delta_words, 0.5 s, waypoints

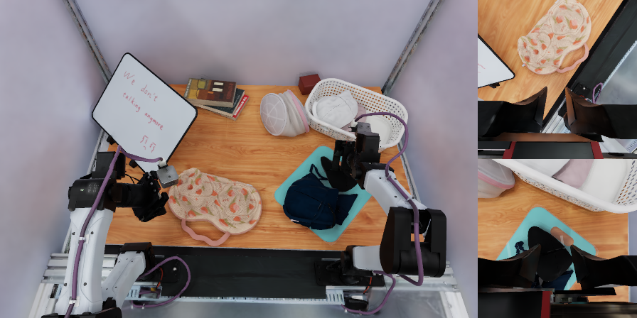R 353 875 510, 9 70 71, 99 -1 -12, 69. L -221 764 313, 56 77 31, 49 -1 -87, 37. Camera 955, -1 86 51, 100 1 0

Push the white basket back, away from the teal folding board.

R right 37 down 6 away 60 tipaway 7 cw 7 tipright 1 open 8 L right 0 tipaway 0 open 1
